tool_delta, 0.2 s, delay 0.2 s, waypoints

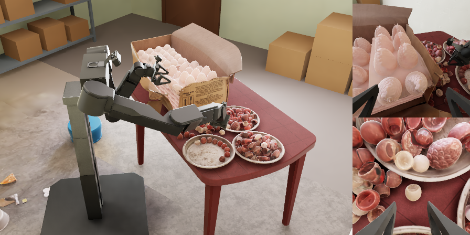R 243 1162 1602, 21 92 33, 90 -6 -42, 45. L -48 953 1791, 92 37 13, 14 1 -99, 99. Camera 1217, 0 56 83, 100 0 0

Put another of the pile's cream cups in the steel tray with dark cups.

R501504505499499501501
